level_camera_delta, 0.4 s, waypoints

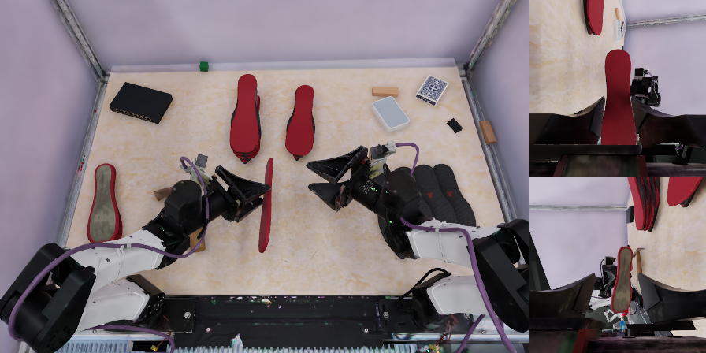R 85 779 434, -73 10 67, 9 99 -4, 88. L -40 807 405, 72 27 64, 28 -96 9, 54. Camera 956, -3 87 49, 100 3 0

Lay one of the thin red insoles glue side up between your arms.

R483478507506506509500 L538449508512493469476
